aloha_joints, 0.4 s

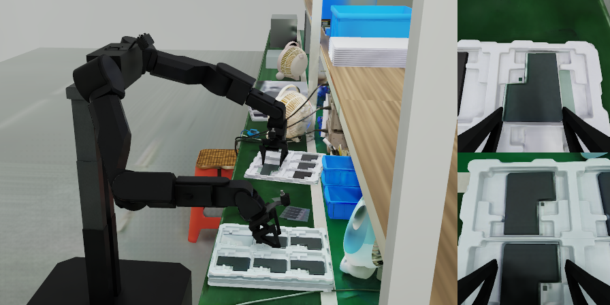R joints -27 32 17 -69 -36 -2 54, 561 -378 40, 59 1 -81, 1 -100 0, 76. L joints 69 -26 -98 31 -3 -65 44, 523 241 30, -9 -60 -79, -99 15 0, 65. Camera 579 -1760 805, -11 93 -34, 99 11 0
[1.207, -0.449, -1.709, 0.546, -0.051, -1.133, 0.775, 0.65, -0.474, 0.563, 0.299, -1.202, -0.632, -0.040, 0.944, 0.76]

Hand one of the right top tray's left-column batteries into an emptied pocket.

[1.206, -0.450, -1.708, 0.550, -0.049, -1.132, 0.767, 0.77, -0.474, 0.563, 0.299, -1.201, -0.632, -0.040, 0.942, 0.78]
